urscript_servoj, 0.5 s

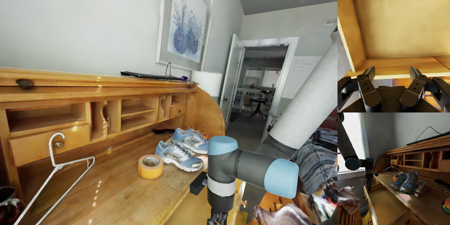R joints -189 -76 151 -156 -91 -6, 280 86 124, -16 1 -99, -5 -100 0, 71. Camera 258 460 571, 55 -80 -24, -81 -58 10
servoj([-3.3011, -1.3188, 2.6384, -2.7277, -1.5880, -0.1032])
rq_move(42)

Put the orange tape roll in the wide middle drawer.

servoj([-3.3096, -1.4199, 2.6078, -2.6200, -1.5707, 0.0184])
rq_move(75)
